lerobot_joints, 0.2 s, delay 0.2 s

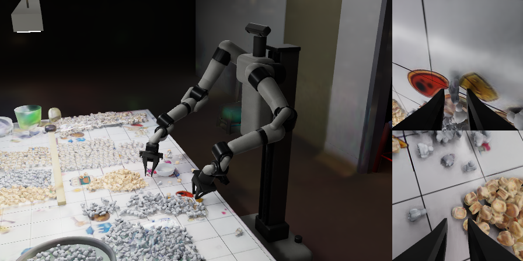R joints -29 -3 -41 -65 -11 33 -36, 558 140 45, 30 58 -76, 94 -31 13, 22. L joints -6 61 -10 -95 -96 -60 0, 410 335 20, 28 -38 -88, -10 90 -42, 23. Camera 887 1715 825, -31 -89 -34, -95 33 0
{"right_j1.pos": -29.2, "right_j2.pos": -3.5, "right_j3.pos": -41.0, "right_j4.pos": -65.2, "right_j5.pos": -10.7, "right_j6.pos": 32.7, "right_j7.pos": -36.1, "right_grip.pos": 24, "left_j1.pos": -6.4, "left_j2.pos": 61.4, "left_j3.pos": -10.2, "left_j4.pos": -94.9, "left_j5.pos": -95.6, "left_j6.pos": -59.8, "left_j7.pos": 0.2, "left_grip.pos": 26}

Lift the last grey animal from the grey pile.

{"right_j1.pos": -29.2, "right_j2.pos": -3.7, "right_j3.pos": -41.0, "right_j4.pos": -64.7, "right_j5.pos": -10.9, "right_j6.pos": 32.5, "right_j7.pos": -36.4, "right_grip.pos": 25, "left_j1.pos": -6.5, "left_j2.pos": 61.4, "left_j3.pos": -10.2, "left_j4.pos": -94.9, "left_j5.pos": -95.7, "left_j6.pos": -59.8, "left_j7.pos": 0.2, "left_grip.pos": 25}
